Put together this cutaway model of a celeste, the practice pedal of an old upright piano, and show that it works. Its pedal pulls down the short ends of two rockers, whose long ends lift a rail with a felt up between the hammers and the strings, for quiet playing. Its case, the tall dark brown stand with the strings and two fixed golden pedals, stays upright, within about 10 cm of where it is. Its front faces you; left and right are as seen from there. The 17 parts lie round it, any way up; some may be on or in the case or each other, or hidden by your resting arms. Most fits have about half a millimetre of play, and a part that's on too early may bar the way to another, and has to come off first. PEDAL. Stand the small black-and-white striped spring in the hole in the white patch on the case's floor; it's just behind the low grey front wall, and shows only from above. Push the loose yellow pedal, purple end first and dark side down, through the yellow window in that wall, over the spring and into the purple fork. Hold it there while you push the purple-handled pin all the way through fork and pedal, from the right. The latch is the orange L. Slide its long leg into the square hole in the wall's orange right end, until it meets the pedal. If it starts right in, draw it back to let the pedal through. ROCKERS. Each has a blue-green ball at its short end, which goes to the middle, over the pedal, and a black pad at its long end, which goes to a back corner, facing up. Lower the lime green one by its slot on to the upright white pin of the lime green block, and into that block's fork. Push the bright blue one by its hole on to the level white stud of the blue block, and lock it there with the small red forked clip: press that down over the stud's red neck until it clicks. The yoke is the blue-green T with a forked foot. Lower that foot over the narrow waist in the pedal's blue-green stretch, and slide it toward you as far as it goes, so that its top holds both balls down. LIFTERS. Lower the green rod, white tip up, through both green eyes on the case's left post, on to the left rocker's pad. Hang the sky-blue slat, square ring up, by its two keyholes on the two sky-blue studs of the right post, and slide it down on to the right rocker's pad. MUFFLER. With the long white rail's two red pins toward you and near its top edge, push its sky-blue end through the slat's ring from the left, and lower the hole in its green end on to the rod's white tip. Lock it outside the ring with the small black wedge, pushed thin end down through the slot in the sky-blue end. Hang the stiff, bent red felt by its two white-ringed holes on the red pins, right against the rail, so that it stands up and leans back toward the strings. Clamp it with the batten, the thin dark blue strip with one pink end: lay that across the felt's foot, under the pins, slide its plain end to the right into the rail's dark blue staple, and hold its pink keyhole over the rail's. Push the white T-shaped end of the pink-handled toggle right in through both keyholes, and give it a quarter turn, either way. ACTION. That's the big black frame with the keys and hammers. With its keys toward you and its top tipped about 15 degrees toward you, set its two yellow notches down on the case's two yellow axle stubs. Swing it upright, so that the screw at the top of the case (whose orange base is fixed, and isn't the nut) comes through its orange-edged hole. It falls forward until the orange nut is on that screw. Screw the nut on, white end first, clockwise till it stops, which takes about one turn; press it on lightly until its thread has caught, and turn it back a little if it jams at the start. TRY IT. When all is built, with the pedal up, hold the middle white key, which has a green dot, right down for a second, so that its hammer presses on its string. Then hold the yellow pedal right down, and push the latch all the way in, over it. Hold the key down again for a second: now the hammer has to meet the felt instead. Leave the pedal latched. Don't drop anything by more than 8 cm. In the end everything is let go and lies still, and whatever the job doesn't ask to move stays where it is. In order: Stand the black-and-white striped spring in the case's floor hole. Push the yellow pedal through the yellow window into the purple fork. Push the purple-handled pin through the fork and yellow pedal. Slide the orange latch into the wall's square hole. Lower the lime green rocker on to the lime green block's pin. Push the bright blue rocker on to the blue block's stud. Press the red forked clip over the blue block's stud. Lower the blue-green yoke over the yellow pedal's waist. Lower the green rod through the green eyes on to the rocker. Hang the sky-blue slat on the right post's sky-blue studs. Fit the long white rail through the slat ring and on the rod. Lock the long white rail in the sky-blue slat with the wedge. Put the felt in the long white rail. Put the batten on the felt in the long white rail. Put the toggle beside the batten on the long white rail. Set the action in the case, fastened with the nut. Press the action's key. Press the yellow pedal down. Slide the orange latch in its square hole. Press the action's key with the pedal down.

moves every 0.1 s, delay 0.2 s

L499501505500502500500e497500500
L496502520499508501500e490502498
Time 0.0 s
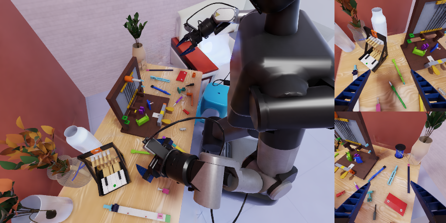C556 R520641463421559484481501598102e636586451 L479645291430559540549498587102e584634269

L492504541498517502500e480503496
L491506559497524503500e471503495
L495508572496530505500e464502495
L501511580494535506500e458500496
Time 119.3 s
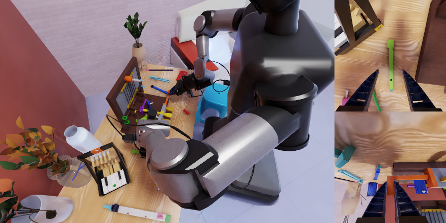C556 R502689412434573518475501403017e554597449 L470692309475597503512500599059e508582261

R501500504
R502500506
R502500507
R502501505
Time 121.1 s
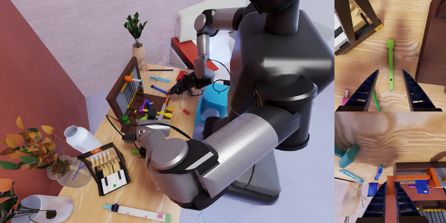C556 R503689414434573517475500403017e555596451 L470692309475597503512500599059e508582261

R499499497
R499499496
R498499496
R498499496
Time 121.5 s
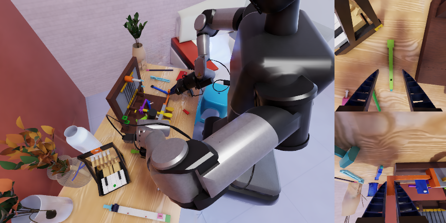C556 R503689414434573517475501403018e555596450 L470692309475597503512500599059e508582261

R497499496
R497499496
R497499495
R497499494
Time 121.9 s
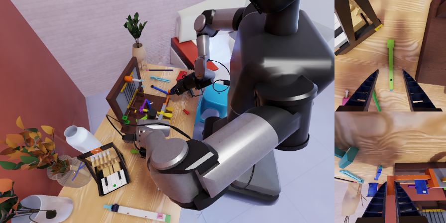C556 R503689413434573518475501403018e555596450 L470692309475597503512500599059e508582261

R497499494
R497499493
R497499492
R496499490
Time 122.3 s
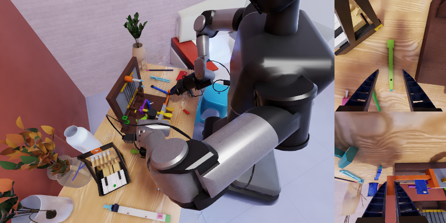C556 R503689413434573518475501403018e555597449 L470692309475597503512500599059e508582261

R496498488
R496498487
R496498485498498500500
R495498483497498500500
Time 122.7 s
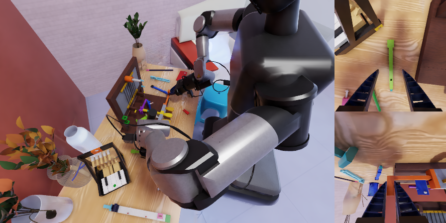C556 R503689413435573520474503404018e554597449 L470692309475597503512500599059e508582261

R495498484497498500500
R496498484497497501500
R496498483497497501500
R498499486497498500500
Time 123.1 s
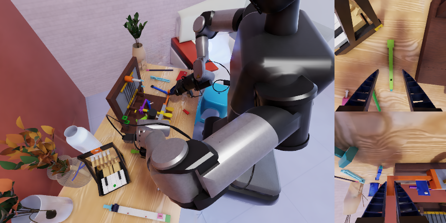C556 R503689413435573521473503404018e554597448 L470692309475597503512500599059e508582261

R499499497
R499499498
hold
hold
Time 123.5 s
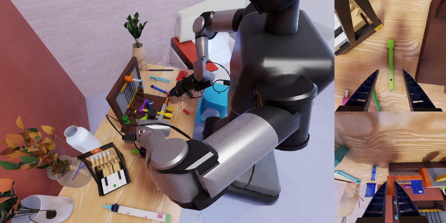C556 R502689409434574517475500403018e553598447 L470692309475597503512500599059e508582261

hold
R499500495
R498500491
R497500492
R497500493
R497500493
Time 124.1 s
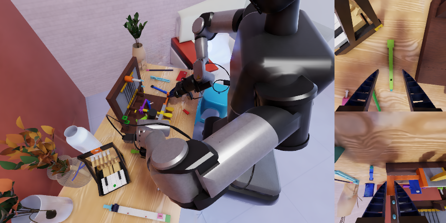C556 R501689406434574516475500403018e552598446 L470692309475597503512500599059e508582261

R497500493e490499491
R498500495e490497492
R498499496
R499500496
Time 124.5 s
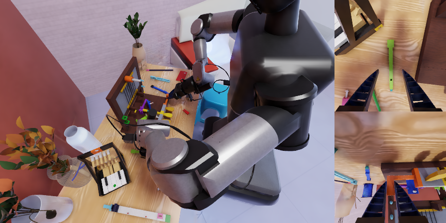C556 R500689404435574516475499403018e550599444 L470692309475597503512500599059e508582261

R499500495
R498500495
R498500495
R498500495
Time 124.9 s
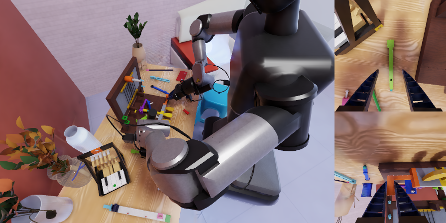C556 R500689402434574517475500403018e548599442 L470692309475597503512500599059e508582261

R498500495
R498500495501500500500e493498494
R498500496e493497494
R499500497
